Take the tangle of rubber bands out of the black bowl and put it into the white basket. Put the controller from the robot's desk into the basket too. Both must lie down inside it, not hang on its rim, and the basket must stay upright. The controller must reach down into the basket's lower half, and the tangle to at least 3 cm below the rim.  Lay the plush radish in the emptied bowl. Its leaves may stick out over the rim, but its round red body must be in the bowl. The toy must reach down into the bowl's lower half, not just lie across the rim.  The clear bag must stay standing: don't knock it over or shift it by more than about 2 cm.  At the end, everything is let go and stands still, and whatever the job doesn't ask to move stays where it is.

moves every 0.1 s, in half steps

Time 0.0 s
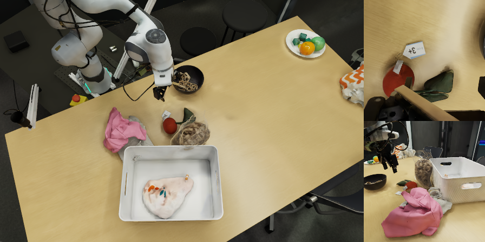C564 R487744403510599495569497573088e384631456

R511502521501510501500
R525504541503520503500
R545506579506536505500
R563508606506546508500
R579510631508548510500
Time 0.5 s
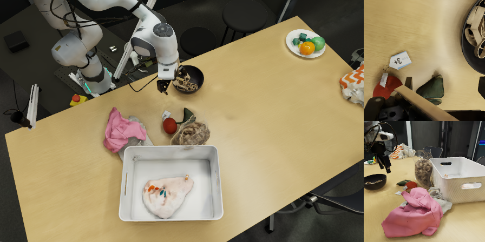C564 R493746414508600496580496560088e387632457

R588510642508546510500
R581510631508550512500
R575510614508556512500
R561508582508550512500
R548508560506542511500
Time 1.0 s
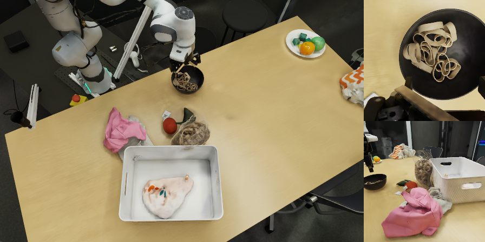C564 R506747438503600499594497533088e396632454

R531504531503528508500
R519502512500516506500
R507500501499508504500
R501498499499504504500
R499496499497504506500
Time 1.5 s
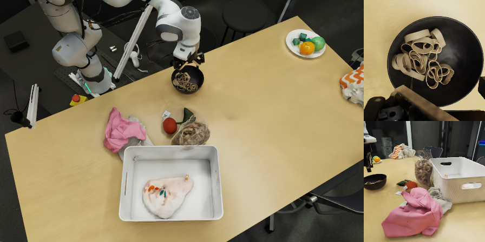C564 R510748441501600501597498525088e400633452

R499496499497504506500
R501496499
hold
hold
hold
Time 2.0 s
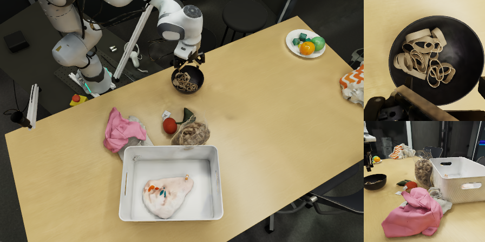C564 R510748441499600500597501523088e401634451

hold
hold
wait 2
R496506499500468497500
R493512496500438497500
R491520495501414499500
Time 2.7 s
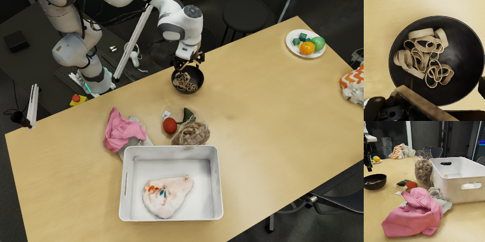C564 R510748441499600500592501539088e401634451

R488526492501402499500
R488530492500398497500
R488530489501396496500
R489530488500394494500
R491530486501394493500
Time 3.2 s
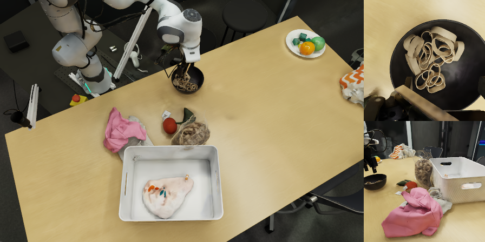C564 R507752441497600500551501586088e402634450

R492530488501394493500
R492530488501394493500
R494530489501392493500
R495530490501392493500
R495532490501398493500
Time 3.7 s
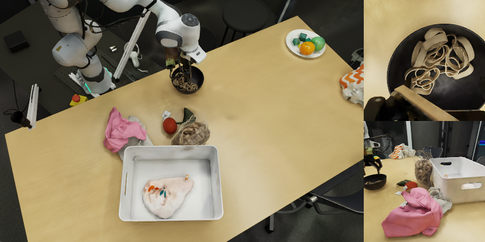C564 R506757440497600501488499599088e403634449

R497532492501406493500
R497554492498434493500
R497574492498460493500
R497586494500478494500
R498592496501488493500
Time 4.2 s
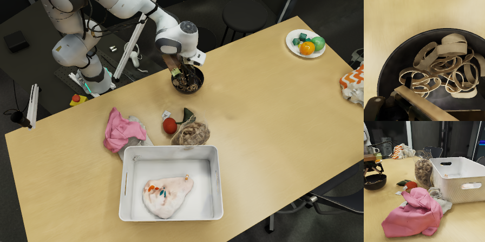C564 R505766439497600499457499590088e407636446

R501580496501492493500
R504568496501494493500
R504542496501498493500
R504522498498500493500
R504508498498500493500
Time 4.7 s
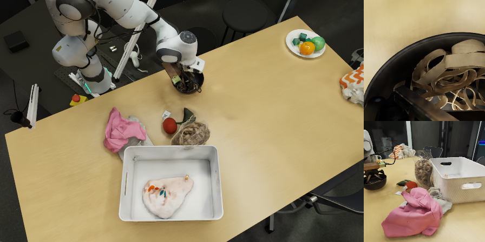C564 R504776439496600501455498589088e413638442

R504500498498500493500
R506500497498500493460
R504502496498500493460
R501502496498500493460
R497504497498500496460
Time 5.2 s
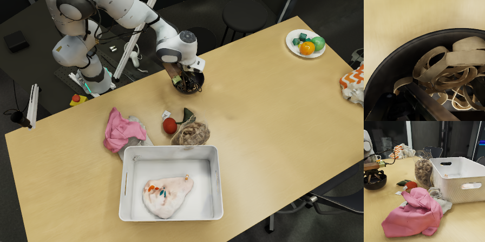C564 R506776439499600500455499589072e413638442

R494504497498500496460
R494504497500500497460
R494502497499500499460
R494502497
R494502497
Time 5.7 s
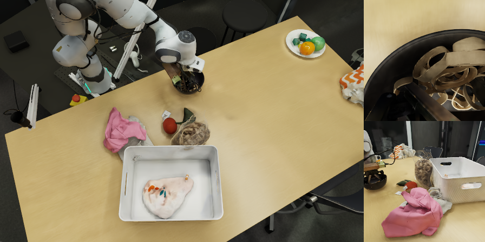C564 R506777439500600500454500589072e413638442

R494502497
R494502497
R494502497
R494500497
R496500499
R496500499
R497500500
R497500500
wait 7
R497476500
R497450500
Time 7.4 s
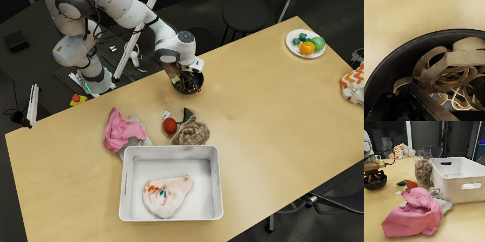C564 R505776438499600499455500589072e411638443

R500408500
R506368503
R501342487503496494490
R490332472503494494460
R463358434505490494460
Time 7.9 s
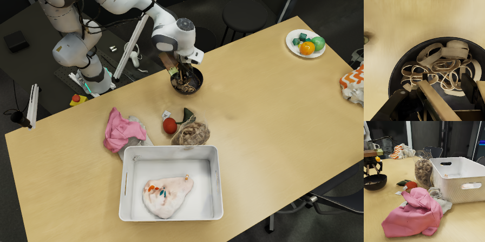C564 R501756434497600498455501590046e400633450

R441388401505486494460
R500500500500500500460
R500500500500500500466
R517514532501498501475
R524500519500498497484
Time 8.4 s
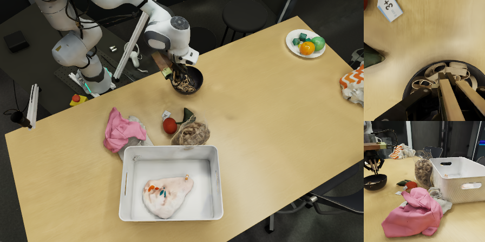C564 R494750427495600498455500589003e393632454

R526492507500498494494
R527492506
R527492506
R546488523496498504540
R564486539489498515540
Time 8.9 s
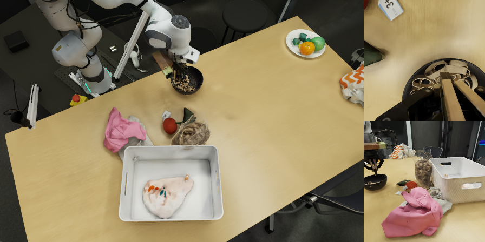C564 R496750428494600495454501589006e395633453

R589486562485500532540
R607488578482500543540
R608494574485502540540
R604502562489504536540
R577510535497504524540
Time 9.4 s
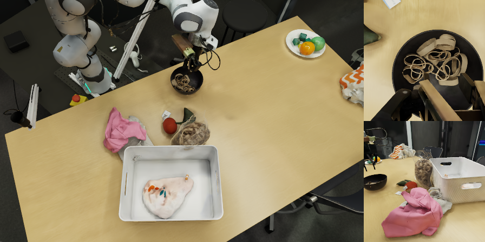C564 R508747441474595482452504588049e413638446

R552510514502504515540
R531506504503504508534
R517498502502502504526
R510494504502502504517
R507492504501500501509
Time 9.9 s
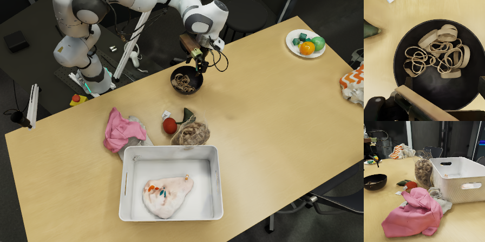C564 R513748441469593482454502589088e421642443

R507496507
R505500507
R502504504
R500504503
hold
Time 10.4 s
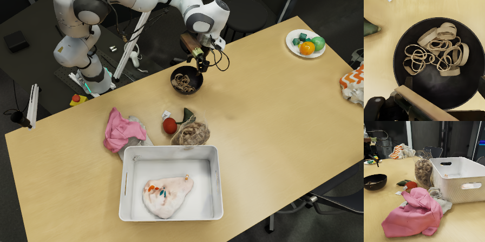C564 R514748442469593483454501589088e422643443

hold
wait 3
R487518494497494506500
R475538488494488513500
R457570479488480522500
R445596474486472528500
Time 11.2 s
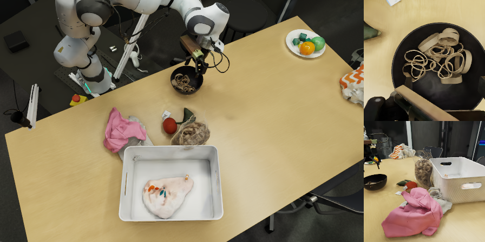C564 R510752440464591478450501586088e424644442

R443606470490476523500
R446602467494482516500
R454586467497490506500
R464572468500492500500
R472556472500494497500
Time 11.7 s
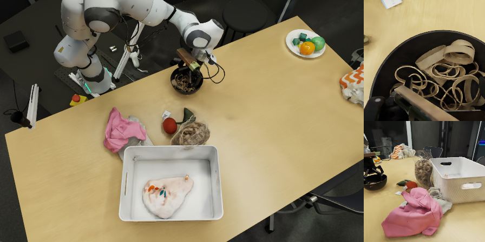C564 R502769436457585472443499582088e430648439

R476546476501496496500
R486532482500496494500
R491522486500496494500
R495514490500496494500
R497512492
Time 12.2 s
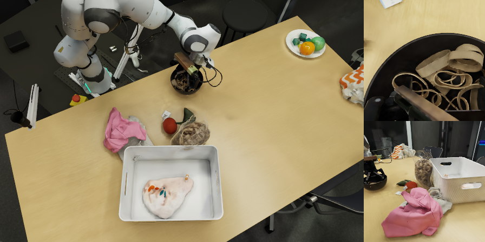C564 R500773435457585471443499582088e430648439

R497510492
R497510492
R495508493
R495502493
R497496494
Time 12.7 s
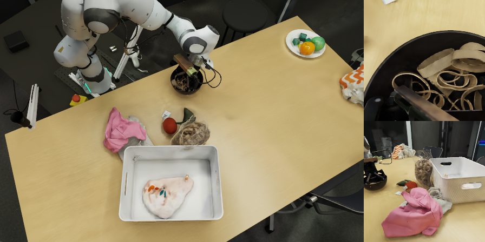C564 R500775434459586471442499581088e429648439

R497492497
R499492499
R499494499
R499498501
hold
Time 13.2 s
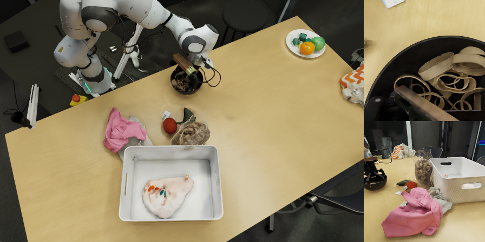C564 R499774433459586470442501581088e428647439

hold
hold
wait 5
R501504501501500501460
R501504501501500501460
R501504501501502501460
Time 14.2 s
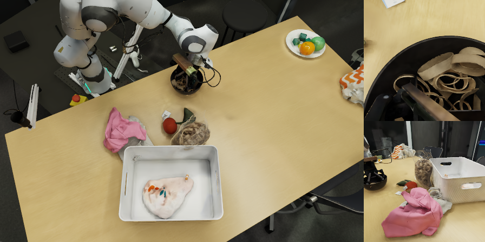C564 R499774433459586470441500581075e428647439

R501504501501502501460
R501504501501502501460
R501504501501502501460
R501504501501502501460
R501504501
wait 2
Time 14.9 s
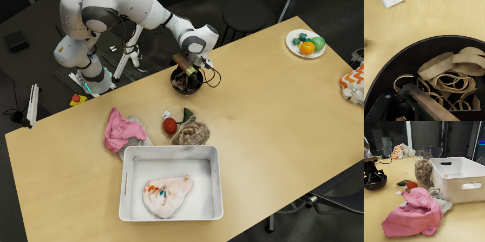C564 R499774433459586471442500581074e428647439

hold
hold
hold
hold
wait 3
R503476503503498497490
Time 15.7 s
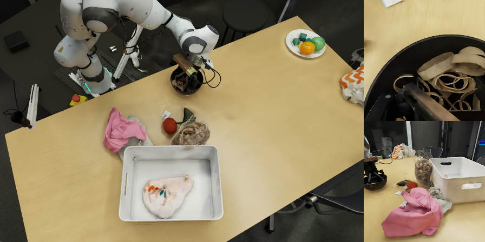C564 R499774433459586471442499582074e428647439

R506452505507496493490
R509412508512492487490
R512376508513490482490
R500348492513490477490
R486338477512492475490
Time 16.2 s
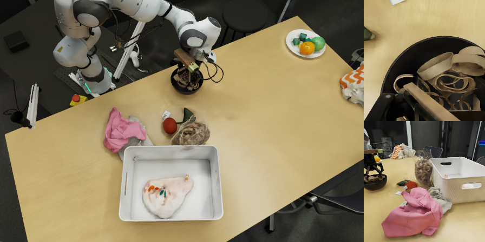C564 R504760435465591479440495580074e421643441

R452350437506500481490
R420370403499508486490
R393392376497516492490
R379406363494518495490
R376414360494520495490
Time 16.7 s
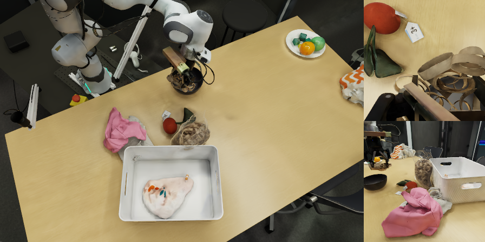C564 R495739415471595484445497584073e403634447

R374416365494520495490
R375420370494534495490
R376422374494548492490
R379428374494564489490
R381430376494574486490
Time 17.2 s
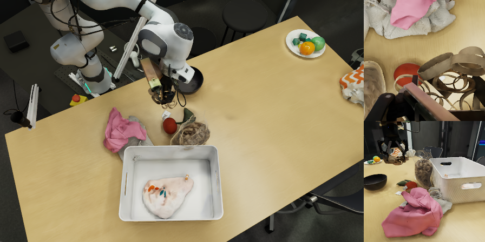C564 R475726386473596490470501595073e392632450

R390436371492584485490
R403438369492588485490
R424444361491586486490
R442452353492584488490
R470468343495582487490
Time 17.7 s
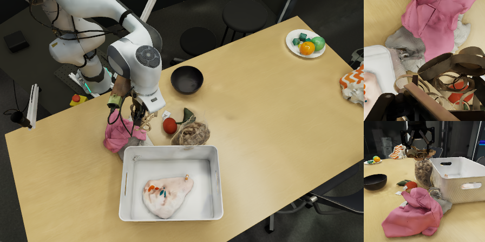C564 R458717357480598498522506597073e391633445

R491482335497582489490
R521508340498586487490
R542526346498590487490
R567550361498594487490
R584566368496596486490
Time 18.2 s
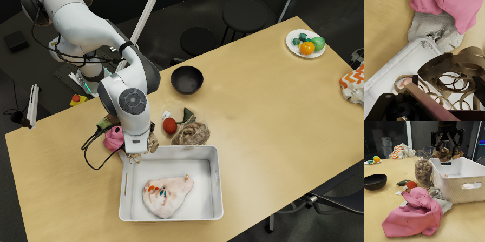C564 R461722329490599505570504572073e400639425

R581588393495580487490
R569604412495562490490
R545618444495540493490
R527624468496524496490
R513624485497514497490
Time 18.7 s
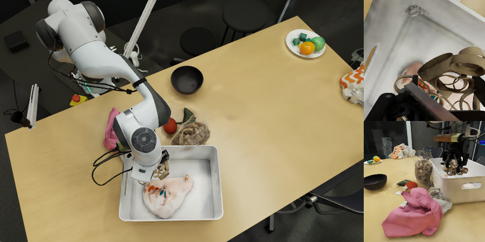C564 R471746316496600506588501548073e409650410

R506622497497508497490
R500600503496506499490
R497578506496506499490
R497552506496506499490
R497536506496506499490
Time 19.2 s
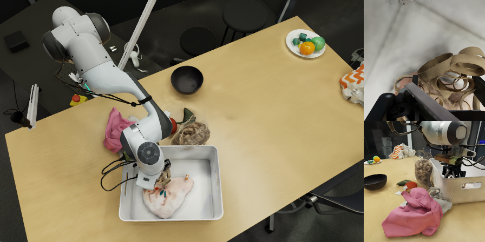C564 R472767315496600507588500547073e412656404

R497514506496506499490
R497500506496504499490
R497488506496504499490
R496486507496504499490
R496486507496504499515
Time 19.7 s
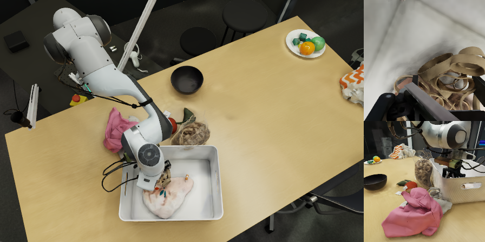C564 R472770315496600507589500546073e413657403

R496488507496504499515
R495488509496504499515
R495488509497502500510
R493488510
R495488509
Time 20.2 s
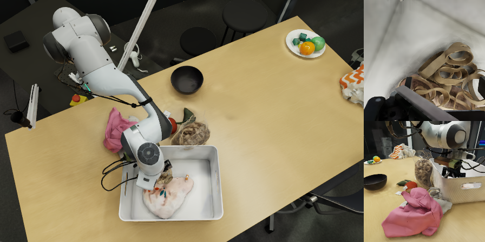C564 R472769315497600505589500545088e413656404

R495490509
R496492507
R497496503
hold
hold
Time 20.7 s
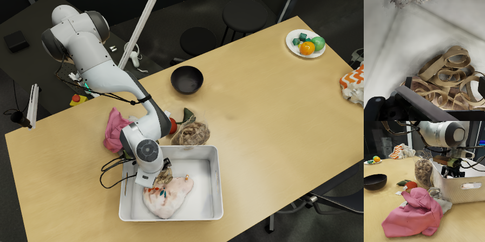C564 R471768316497600505589500545088e412654405

R500504497
R500502497
R503502497
R503502497
R503502497
R501502496
R501502496
R501502496
R501502496
R501476496
R501452496
R500406497
R497368503
R491332513
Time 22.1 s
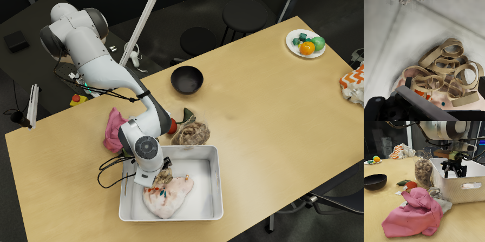C564 R472757314498600503589500545088e410652408

R485312522
R467324557502478504500
R449342589499456507500
R440390632496432510500
R436428669495416512500
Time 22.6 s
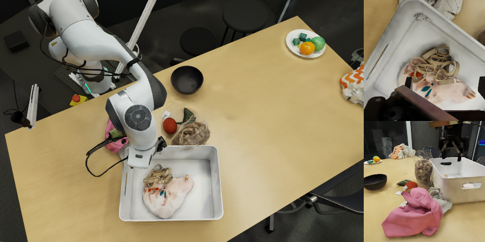C564 R468727323496600499579504562088e403642421

R464484691494410513500
R491522700494410513500
R523554691491410510500
R543572679489412509500
R555580660489408509500
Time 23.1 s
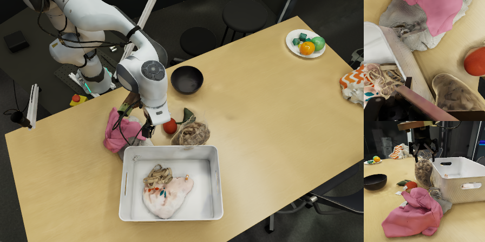C564 R474732356491599491535511593088e395633441

R562580646488406511500
R561572623489412509500
R562566605490418508500
R548548576492434506500
R537536552493446505500
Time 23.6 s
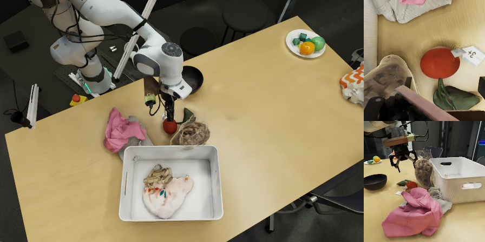C564 R487745379493598481486518597088e395633446

R521520524496466504500
R510510507497480503500
R504504496499488501500
R503502494500490500500
R501502496500492500500
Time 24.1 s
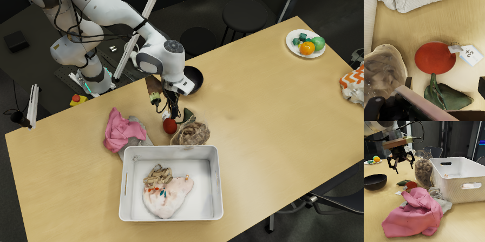C564 R488747381494598479477519595088e396633446

R501502496500494500500
R498502496
hold
hold
hold
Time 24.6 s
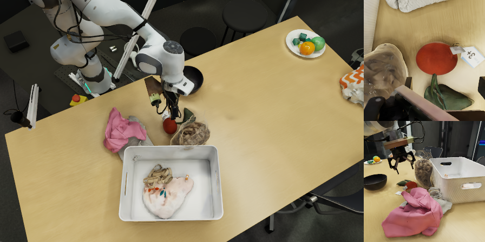C564 R488747380494598479475519595088e396633446

hold
hold
hold
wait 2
R497526492511498499500
R494554483520496499500
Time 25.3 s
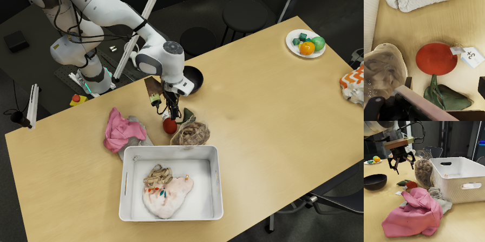C564 R488749380494598480474518595088e397633445

R492588476527494497500
R491614471530494497500
R496616478521496498500
R501608484514498499500
R507584495508500500500
